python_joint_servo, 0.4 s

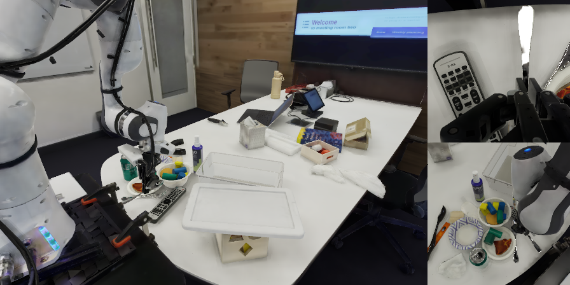R joints 11 37 6 -142 7 163 15, 346 132 69, -27 3 -96, 11 99 0, 10. Camera 0 -570 635, 65 62 -44, 69 -73 -1
arm.servo_j([0.198, 0.640, 0.100, -2.475, 0.114, 2.852, 0.264])
arm.gripper.move(0.010)

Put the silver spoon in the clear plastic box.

arm.servo_j([0.191, 0.645, 0.101, -2.468, 0.116, 2.827, 0.261])
arm.gripper.move(0.000)
